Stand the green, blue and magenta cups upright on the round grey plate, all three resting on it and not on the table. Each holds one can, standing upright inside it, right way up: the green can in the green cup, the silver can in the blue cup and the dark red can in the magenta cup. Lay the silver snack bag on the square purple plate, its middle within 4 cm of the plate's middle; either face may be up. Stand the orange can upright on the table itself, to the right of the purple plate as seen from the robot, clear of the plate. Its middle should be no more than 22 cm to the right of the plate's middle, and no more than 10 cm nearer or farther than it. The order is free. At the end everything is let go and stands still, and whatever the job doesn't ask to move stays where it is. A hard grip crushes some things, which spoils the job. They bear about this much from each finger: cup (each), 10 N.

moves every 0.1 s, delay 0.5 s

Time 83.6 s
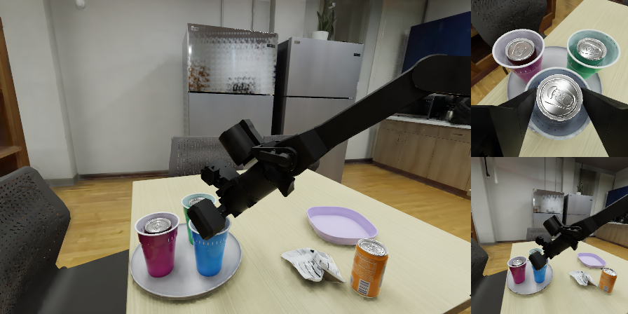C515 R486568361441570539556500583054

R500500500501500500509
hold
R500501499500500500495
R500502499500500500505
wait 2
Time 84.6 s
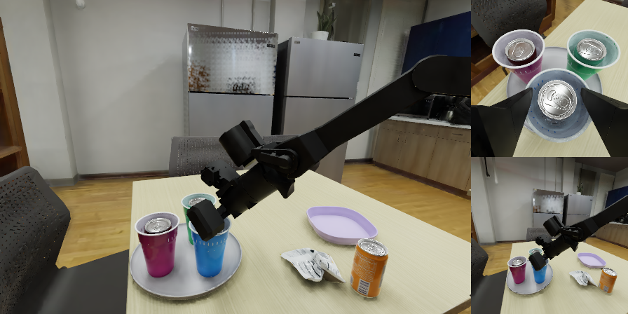C515 R486568361441570540556500583062

R501480499
R505471501
R509470502500501500500
R507483502
R502494501
hold
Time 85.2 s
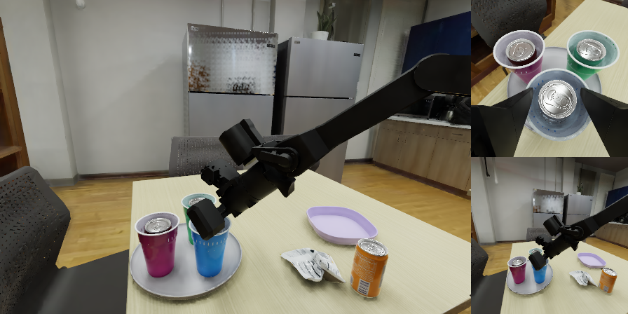C515 R486564361441570540556500583062

hold
hold
R504499501500501500500
R517495504500503500500
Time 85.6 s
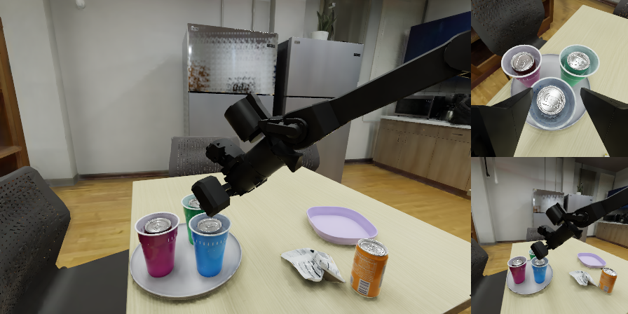C515 R488557361441570541557500582062

R535492508499506500500
R551490508499508500500
R564491506500511500500
R575494503500513500500
R582498498500514499500
R584503492500514500500
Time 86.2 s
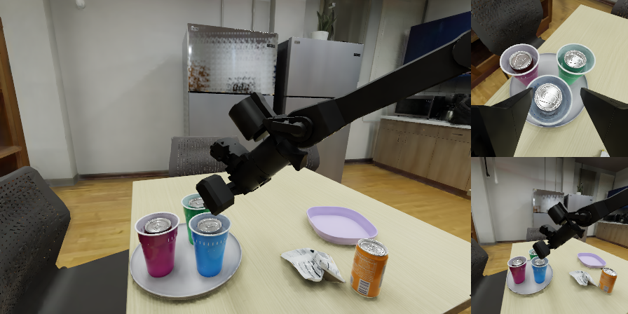C515 R495555363443570543560500580062

R581510484500514500500
R576516479499515500500
R569521477499514499500
R560525477500513499500
